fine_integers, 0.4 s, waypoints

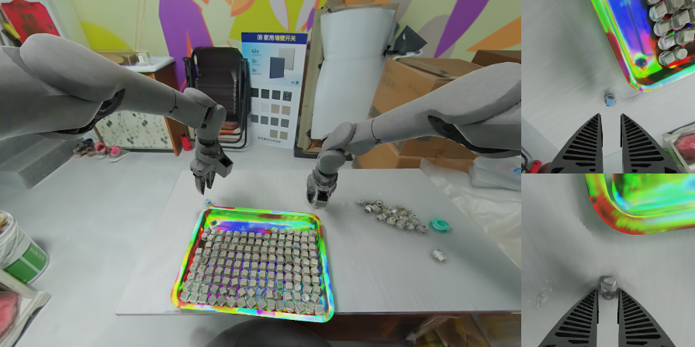R 664 -203 18, 33 -8 -94, 22 98 0, 33. L 649 241 100, 13 22 -97, -85 52 0, 32. Base. Camera 49 26 654, 78 0 -62, 0 -100 0
66392,-20254,1762,3099,27758,-565,3311,64938,24144,9975,-14271,25361,1819,3176,0,0,0

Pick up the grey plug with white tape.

66493,-20193,1640,3118,27742,-544,2729,64941,24144,9959,-14271,25361,1819,3300,-19,-5,-3
